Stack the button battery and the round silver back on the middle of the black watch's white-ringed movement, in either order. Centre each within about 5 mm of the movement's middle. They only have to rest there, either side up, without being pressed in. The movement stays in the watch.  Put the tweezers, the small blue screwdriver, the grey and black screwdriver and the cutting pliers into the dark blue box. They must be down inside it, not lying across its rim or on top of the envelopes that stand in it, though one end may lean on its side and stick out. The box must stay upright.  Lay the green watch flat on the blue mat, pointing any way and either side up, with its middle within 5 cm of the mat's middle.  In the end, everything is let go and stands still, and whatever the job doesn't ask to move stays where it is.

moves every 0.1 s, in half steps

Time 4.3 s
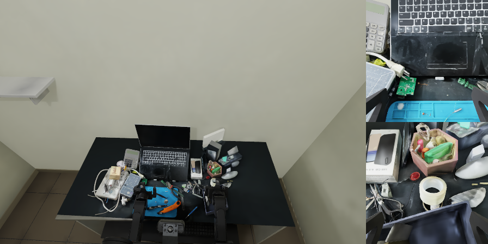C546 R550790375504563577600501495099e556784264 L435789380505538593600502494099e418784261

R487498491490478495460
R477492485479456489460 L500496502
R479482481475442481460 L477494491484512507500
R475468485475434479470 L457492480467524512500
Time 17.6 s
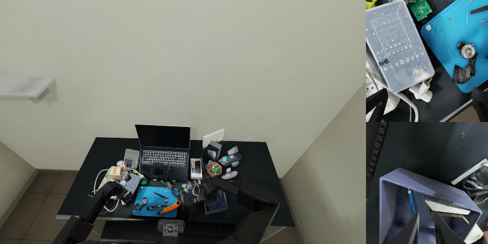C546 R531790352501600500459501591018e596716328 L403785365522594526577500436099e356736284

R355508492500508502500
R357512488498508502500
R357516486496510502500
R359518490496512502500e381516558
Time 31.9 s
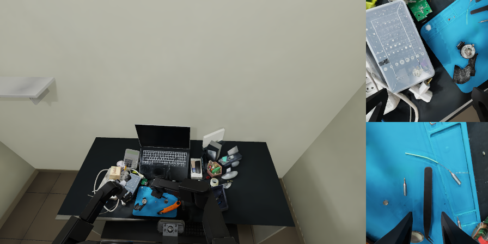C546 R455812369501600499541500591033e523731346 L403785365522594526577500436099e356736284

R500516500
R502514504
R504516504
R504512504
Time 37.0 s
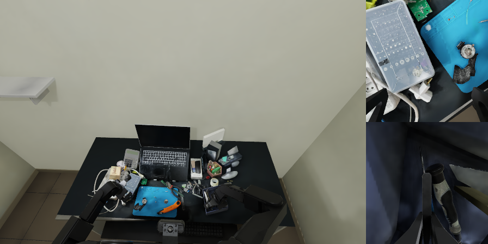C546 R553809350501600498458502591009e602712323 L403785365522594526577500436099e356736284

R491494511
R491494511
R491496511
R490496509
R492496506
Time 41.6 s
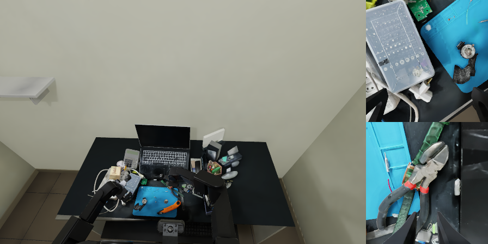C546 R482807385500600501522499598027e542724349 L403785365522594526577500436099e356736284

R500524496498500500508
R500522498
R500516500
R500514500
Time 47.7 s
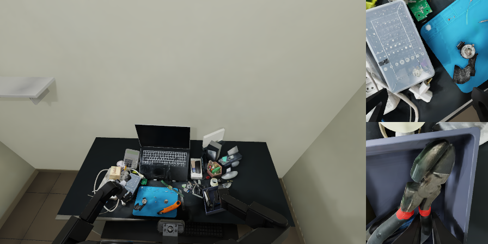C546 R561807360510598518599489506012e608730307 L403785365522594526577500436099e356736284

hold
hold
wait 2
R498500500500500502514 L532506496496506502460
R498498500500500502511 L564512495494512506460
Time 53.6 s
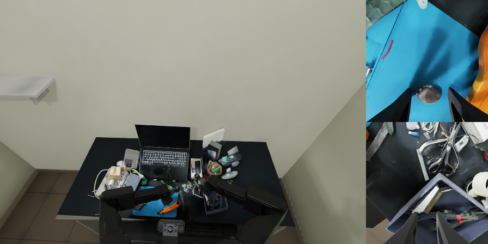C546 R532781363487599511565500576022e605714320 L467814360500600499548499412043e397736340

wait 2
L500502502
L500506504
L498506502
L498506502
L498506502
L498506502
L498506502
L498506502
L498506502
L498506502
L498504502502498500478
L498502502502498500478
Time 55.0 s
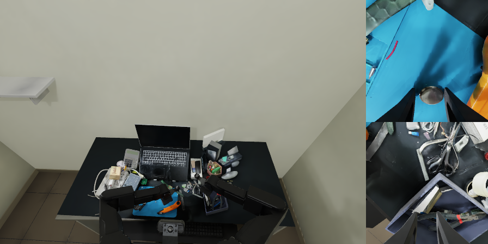C546 R532781363487599511565500576022e605714320 L466814360500600500549500413030e397736340

L500502496500500498487
L500502496498500500495
L498502496498500500495
L498502496500500500495
L498502498500500500505
L500502496
hold
L498474498
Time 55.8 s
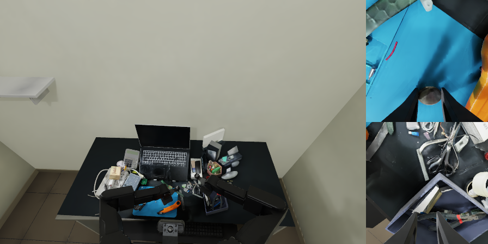C546 R532781363487599511565500576022e605714320 L466814360500600500549500413027e396735340

L498448498
L462434500
L416432509
L368454509502494500500
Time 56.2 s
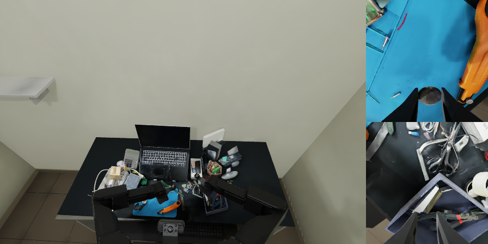C546 R532781363487599511565500576022e605714320 L457805359500600499548499412027e388729337

L366468503
L380474500e413440451
L388474504e425442450
L412488507
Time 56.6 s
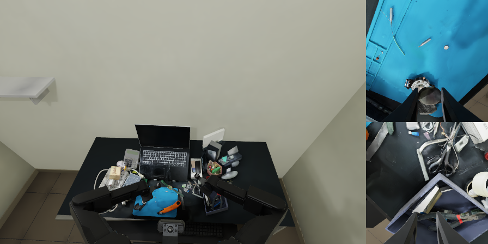C546 R532781363487599511565500576022e605714320 L434801360501600500549500413027e372719328

L434508498500496502500
L468520498
L482528497
L486530495
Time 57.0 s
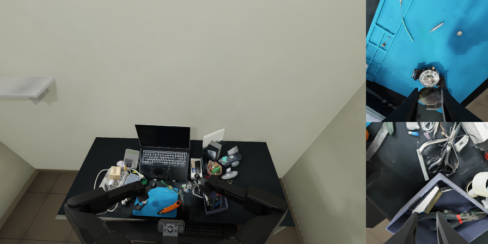C546 R532781363487599511565500576022e605714320 L429803360502600501550500413027e369718325

L489528491
L492518492
L494512492
L494510494
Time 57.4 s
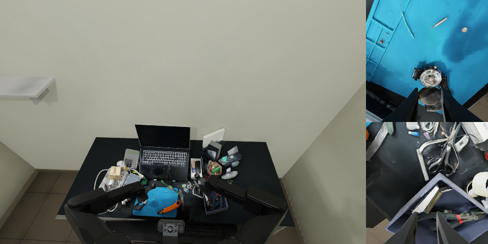C546 R532781363487599511565500576022e605714320 L428804360501600501551500414027e369718325

L494510494
L496508494
L498504496
hold
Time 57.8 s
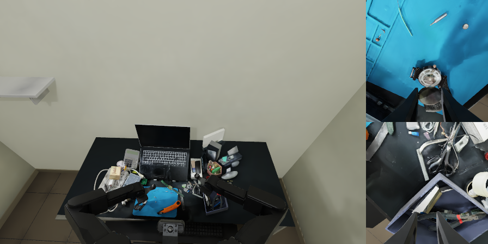C546 R532781363487599511565500576022e605714320 L428806360500600500551500414027e369719325

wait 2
L502510500
L504516500
L506520500
L512518501
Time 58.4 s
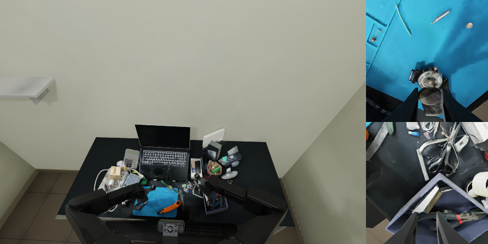C546 R532781363487599511565500576022e605714320 L428808359500600500551500414027e369720325

L512516503
L508516502
L508514502
L508508502
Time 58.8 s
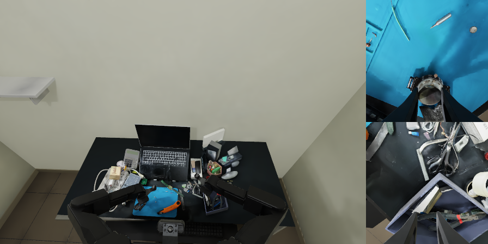C546 R532781363487599511565500576022e605714320 L428811360500600500551500414027e371721326

L508504502
L508500502
L506500502
L508500502
L508500502
L506500500
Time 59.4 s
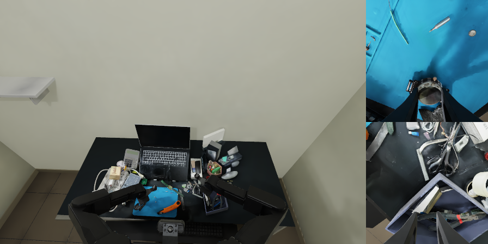C546 R532781363487599511565500576022e605714320 L429811360500600500550500414027e371722326

hold
hold
hold
L500500500500500500520
L500500500500500500520
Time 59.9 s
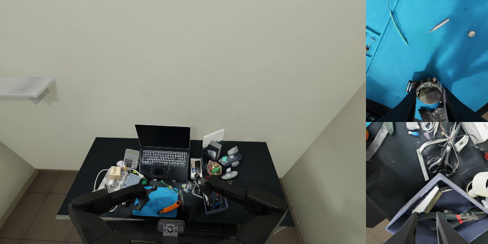C546 R532781363487599511565500576022e605714320 L429811360500600500550500414038e371722326

L500500500500500500514
hold
hold
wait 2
L502476502
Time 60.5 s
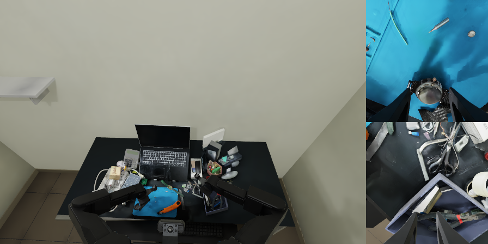C546 R532781363487599511565500576022e605714320 L429811360500600499550500414045e371722326

L504452502
L542436502
L579428508506502496500
L599450507506506494500
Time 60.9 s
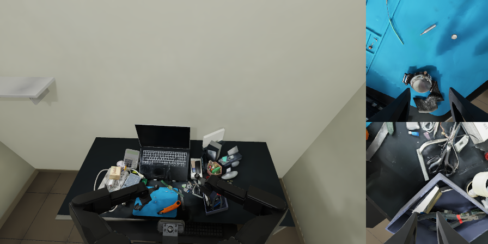C546 R532781363487599511565500576022e605714320 L435804358497600499551501414045e373721328

L612472502504508492500
L572502500502506494500
L530524502
L502530502
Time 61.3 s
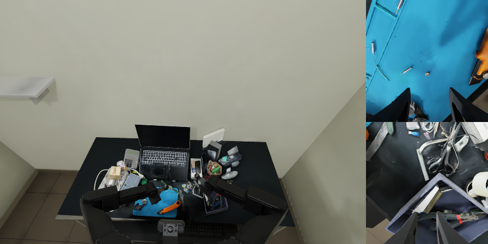C546 R532781363487599511565500576022e605714320 L448805359501600500548500412045e380725333

L490532503
L498520500
L500514500
L500508500
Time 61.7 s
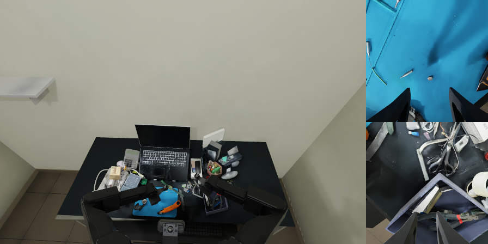C546 R532781363487599511565500576022e605714320 L447808359501600500549500413045e381727333

L498506498
hold
hold
L500510500500500502476
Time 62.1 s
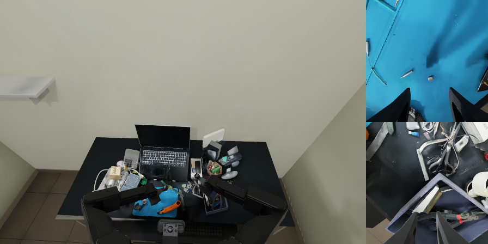C546 R532781363487599511565500576022e605714320 L447809359500600500549500413040e381727333

L502516500500500502476
L502520498498500500486
L500518498
L496518500
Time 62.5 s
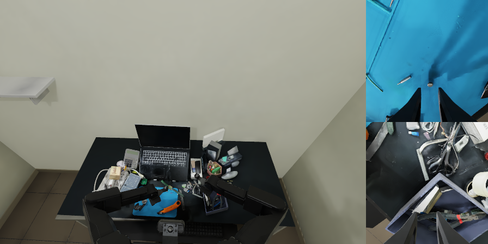C546 R532781363487599511565500576022e605714320 L448812359500600500549500413020e382728333

L500518500
L502514498
L500506500
hold
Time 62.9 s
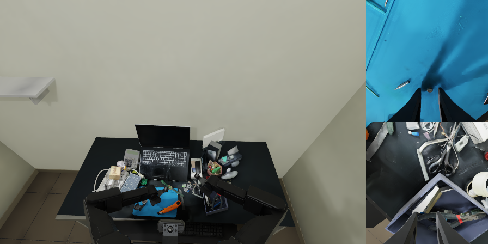C546 R532781363487599511565500576022e605714320 L448814359500600500549500413020e383729333

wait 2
L498506500
L500512500
L500510498
L502506498
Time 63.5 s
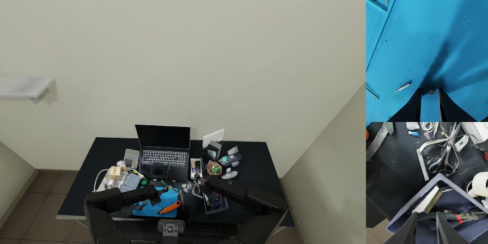C546 R532781363487599511565500576022e605714320 L447814359500600500549500413020e383730333

L502504498
L502504498
L502504498
L502504498
L502504498
L502504498
L502504498500500500480
L502504498500500500480
L500504496498500500490
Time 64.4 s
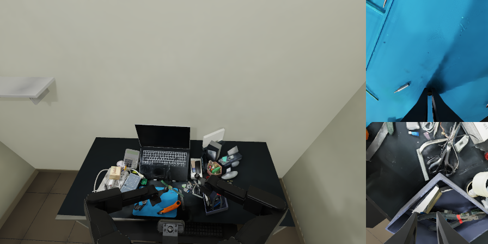C546 R532781363487599511565500576022e605714320 L448814359500600500548500413005e383730333

L500504496
L500504498
L500504498
L500504498
L500504498
L498504498
L500504498
L498478498
L498454498
L466430502
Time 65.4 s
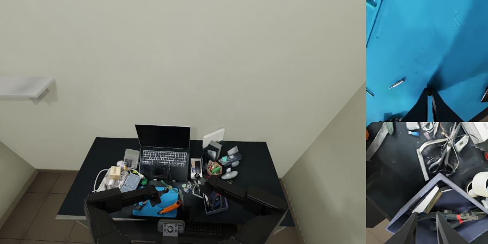C546 R532781363487599511565500576022e605714320 L448813357499600497548498412005e382729333

L439412511504500496496
L399422523506492500496
L401438521508492500496
L435468512506498498496
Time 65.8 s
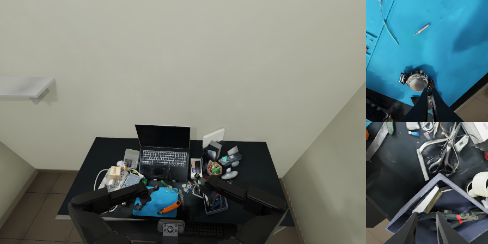C546 R532781363487599511565500576022e605714320 L431804357498600498549499413005e371720327

L457486512
L479498515
L487506515
L489504513
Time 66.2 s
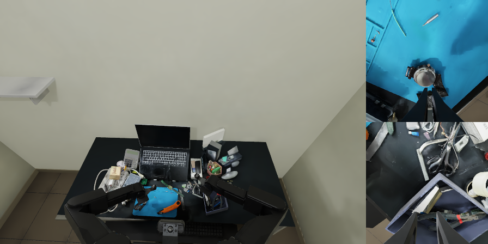C546 R532781363487599511565500576022e605714320 L429805358500600499549499413005e369718325

L492504508
L492500502
L492498502
L494494502
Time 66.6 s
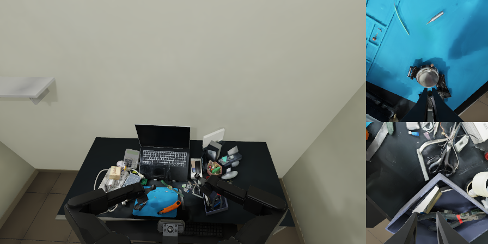C546 R532781363487599511565500576022e605714320 L428805359500600500550500413005e369719325

L494494502
L494496502
L494494502
L498496502
L500496502
L502496502
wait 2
L498506502
L498512502
L498518500
L496520500
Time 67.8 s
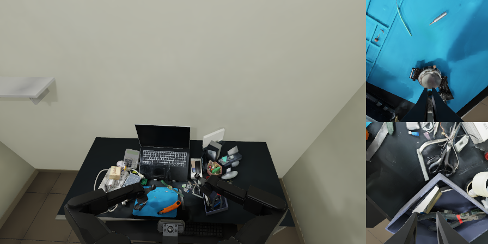C546 R532781363487599511565500576022e605714320 L427807359500600501550501413005e369719324

L494522498
L498522498
L500520496
L504514496
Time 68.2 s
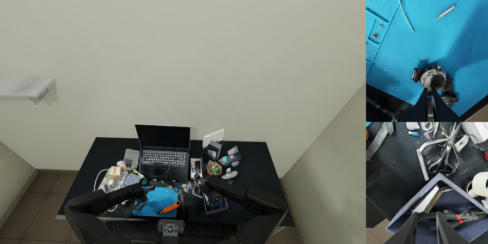C546 R532781363487599511565500576022e605714320 L426809360500600501551501414005e369720324

L506510496
L506508496
L506508496
L506508496
L506508496
L504506498
hold
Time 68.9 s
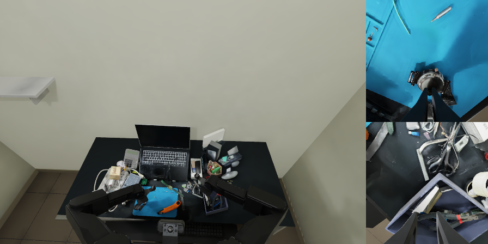C546 R532781363487599511565500576022e605714320 L427810359500600500550500414005e369720325

hold
hold
hold
L506500500
L510502499498498500496
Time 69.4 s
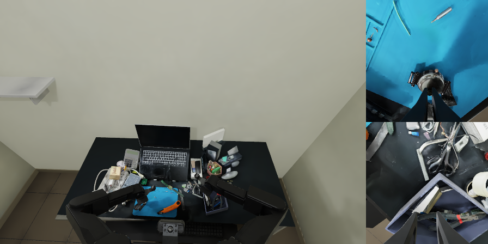C546 R532781363487599511565500576022e605714320 L427810359500600500550500413005e370721325

L508502498
hold
hold
hold
hold
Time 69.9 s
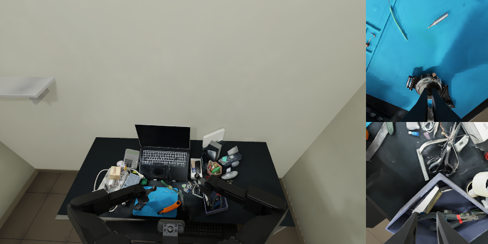C546 R532781363487599511565500576022e604714321 L428810359500600500550500413005e370721325

R468508510498500498525 L498498500500500500518
R437518519496498494525 L498498500500500500518
R390530532494494494515 L496474500500500500515
R372536539496492494500 L496448500
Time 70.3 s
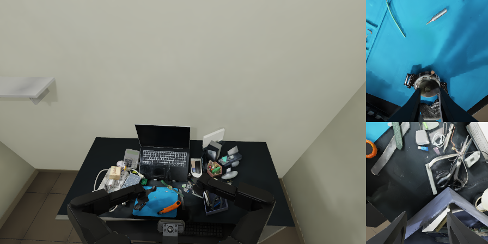C546 R518785366489599507564501577046e592718330 L428810358499600497550498413021e369720324

R372538547496494492500 L473422513511488487500
R378540549495498490500e362512578 L440402531523474477500
R379540551495500490500e355504568 L404404537527464477500
R380538549493498488500 L406414535529466476500
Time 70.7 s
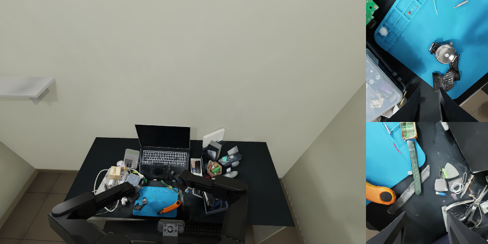C546 R493792375495600504561500579046e566722344 L416796361512599510565500424021e359711313

R384540546493498490500 L433430528523474479500
R388542544493500490500 L445444517517480485500
R426550534496502492500 L465460512511486489500
R457562522498504494500 L474470505508490492500
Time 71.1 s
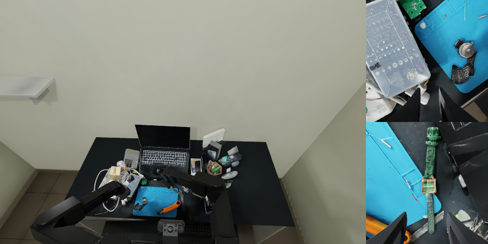C546 R472798382498600502558500581046e541724349 L405787365519596522575500434021e352703302

R495560510498506494500 L484478505508494494500
R510560497496506494500e476516495 L486482503506494494500
R506540492e486508497 L492486500
R495524490 L494488500
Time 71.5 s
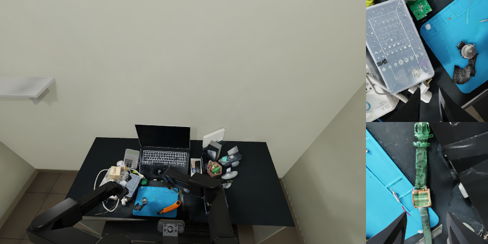C546 R474806384501600501561499579046e536726349 L404786365521594525577500436021e351702300

R492512492 L498490502
R496510492 L498490502
R495510490 L498490502
R495510490 L498490502
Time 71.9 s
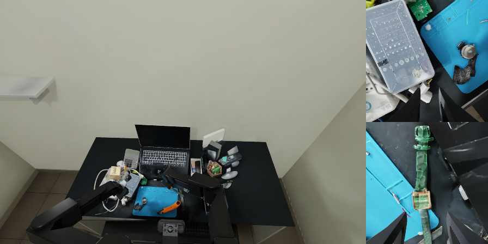C546 R474807384501600501561498579046e536726349 L403785365521594525577500436021e351702300

R495510490 L500492500
R495510490 L502496498
R495508490 L504498498
R496506494
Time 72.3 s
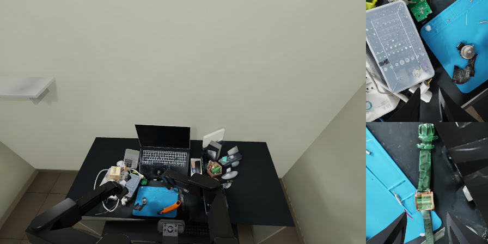C546 R473808383501600500561499580046e535726348 L404785365522594526577500436021e351701300

hold
hold
hold
hold
R500510498
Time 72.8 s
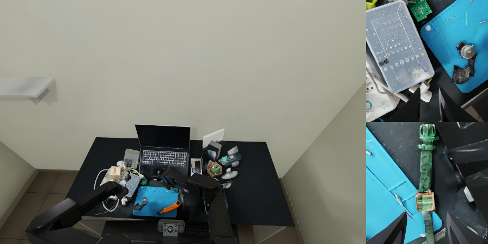C546 R473808383501600501560499580046e535727348 L404785365522594526577500436021e351701299

R500516498
R502520498
R502518500
R502516502
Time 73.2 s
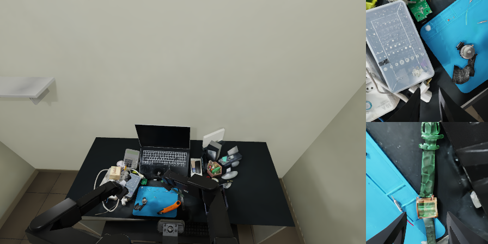C546 R473811382500600500561500580046e534728348 L404785365522594526577500436021e351701299

R500514502
R500516500
R500510502
R502504502
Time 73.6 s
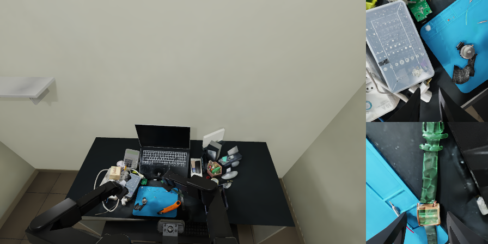C546 R473814382500600499561500579046e533729347 L404785365522594526577500436021e351701299

R502498504
R502498504
R502498504
R502498504
R502498504
hold
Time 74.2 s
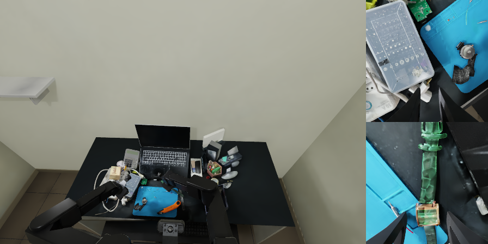C546 R473814382501600500561500580046e533729347 L404785365522594526577500436021e351701299

hold
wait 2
R500498502500500500469
R500498502500500500469
R500498502500500500480
